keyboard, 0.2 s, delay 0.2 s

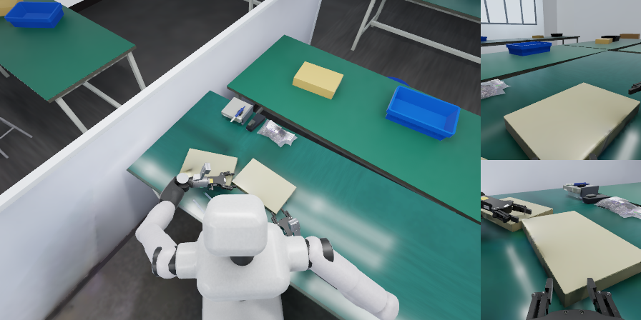R 189 1206 438, -41 20 89, 91 0 42, 46. L -36 1203 618, 96 23 16, 17 -1 -99, 69. Camera 1256, 0 85 53, 100 0 0

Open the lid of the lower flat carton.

R> x1
